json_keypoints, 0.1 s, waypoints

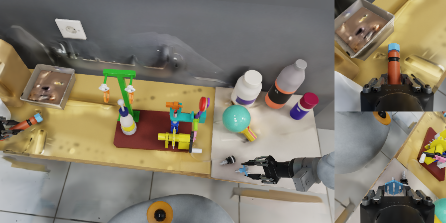R 265 -336 54, 34 57 -75, 85 16 51, 41. L 627 465 45, 34 -40 -85, -92 -34 -21, 32. Camera 84 -4 991, 45 -10 -89, -23 -97 0
{"right": {"points": [223.7, -404.1, 143.4, 238.8, -341.0, 37.9, 290.7, -331.0, 69.1]}, "left": {"points": [585.4, 513.3, 147.1, 602.9, 456.6, 39.7, 650.4, 474.3, 50.6]}}

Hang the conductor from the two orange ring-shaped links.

{"right": {"points": [233.8, -348.6, 171.9, 281.6, -278.3, 86.6, 296.9, -276.1, 99.3]}, "left": {"points": [565.9, 464.5, 178.0, 589.2, 408.7, 73.9, 608.2, 413.9, 77.2]}}
